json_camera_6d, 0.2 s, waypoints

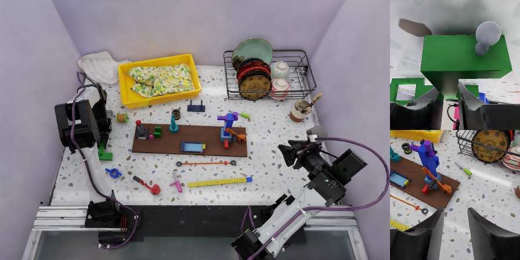R 299 45 801, -42 -66 62, 90 -38 21, 32. L -397 67 1047, -11 77 63, 99 0 17, 18. Camera 966, 1 -49 -87
{"right": {"position": [0.299, 0.045, 0.801], "rotation": [-0.097, -0.646, -0.757, 0.904, -0.376, 0.205], "gripper": 0.032}, "left": {"position": [-0.397, 0.067, 1.047], "rotation": [-0.131, -0.636, 0.761, 0.985, 0.000, 0.170], "gripper": 0.018}}

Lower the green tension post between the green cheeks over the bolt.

{"right": {"position": [0.299, 0.045, 0.801], "rotation": [-0.097, -0.646, -0.757, 0.903, -0.376, 0.205], "gripper": 0.033}, "left": {"position": [-0.397, 0.046, 1.022], "rotation": [-0.123, -0.693, 0.711, 0.988, -0.020, 0.151], "gripper": 0.002}}
